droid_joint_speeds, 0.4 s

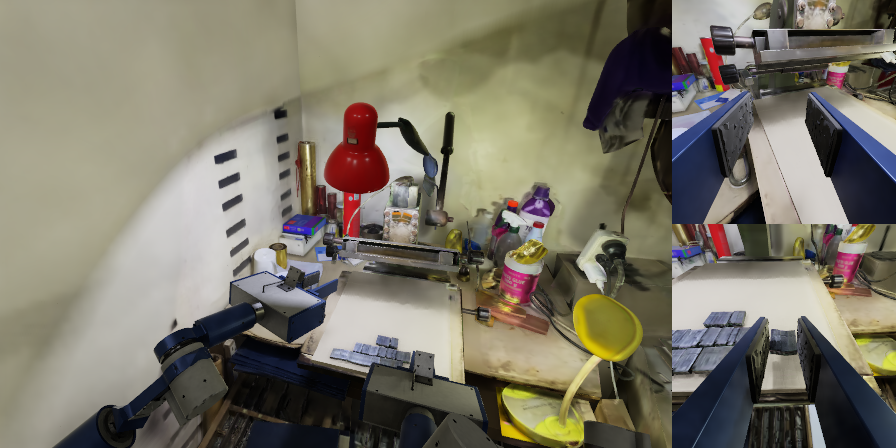R joints -50 94 19 -114 -37 122 64, 514 -165 151, 87 -30 -39, -32 -95 0, 20. L joints -117 -90 144 -105 7 47 -28, 656 8 227, 75 -63 -20, -64 -77 0, 40. Torso joints 554. Base. Camera 104 -2 608, 91 -3 -41, -3 -100 0

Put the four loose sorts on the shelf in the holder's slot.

[0.33, -0.02, 0.70, 0.03, 0.54, -0.04, -0.45, 0.79, 0.00, 0.00, 0.00, 0.00, 0.00, 0.00, 0.00, 0.53, 0.000, 0.000, 0.000, 0.000]
